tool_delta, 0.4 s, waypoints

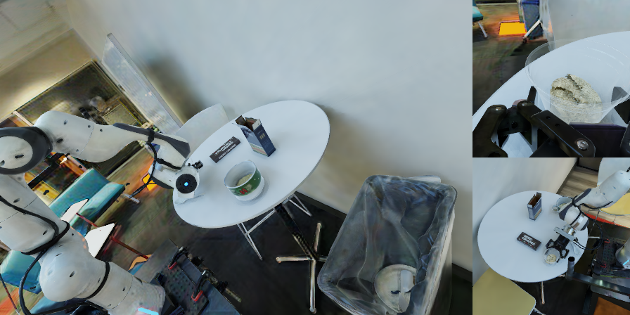R -541 480 859, -41 34 84, 90 1 43, 82. Camera 509, -29 50 81, 86 50 0

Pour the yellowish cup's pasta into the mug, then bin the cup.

R556501471501500498499
